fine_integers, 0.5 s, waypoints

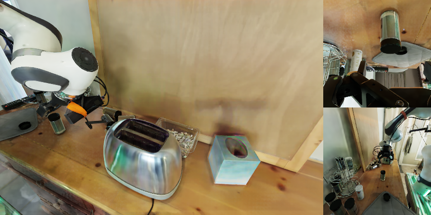R 361 23 146, 1 71 -70, -100 0 -2, 87. Camera 84 -565 526, 75 35 -57, 45 -89 5
36149,2342,14602,-17587,17453,7154,8700

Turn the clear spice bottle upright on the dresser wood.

35833,2214,14439,-17664,17412,7466,8700
